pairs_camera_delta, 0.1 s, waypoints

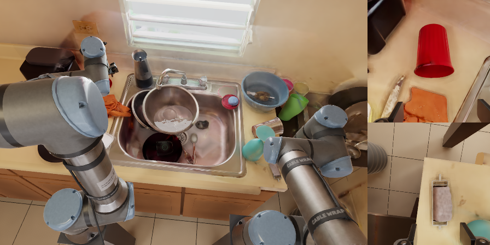R 411 143 905, -3 52 86, -100 3 -5, 56. L -379 -205 1054, -24 15 96, 88 -38 28, 88. Camera 1070, 3 -55 -83

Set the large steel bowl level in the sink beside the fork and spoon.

R: position x=+0 y=+1 z=+0 rotation rx=+0.0 ry=-0.4 rz=-0.4 grip=-1 | L: position x=+57 y=+60 z=-61 rotation rx=+4.7 ry=+2.5 rz=-8.1 grip=-4
